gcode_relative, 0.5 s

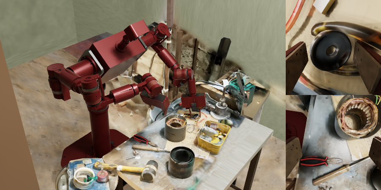R 562 -36 210, -6 42 -91, 99 15 1, 73. L 610 268 22, 23 1 -97, -83 -52 -21, 49. Base. Camera 1453 -1155 1283, -55 61 -56, 74 67 0

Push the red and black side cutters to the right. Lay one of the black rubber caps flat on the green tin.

T1 G91 G1 X0.0 Y0.0 Z0.0 A0.0 B0.0 C0.0 S73.6
T2 G91 G1 X0.1 Y0.5 Z-1.5 A0.3 B0.0 C0.0 S29.8
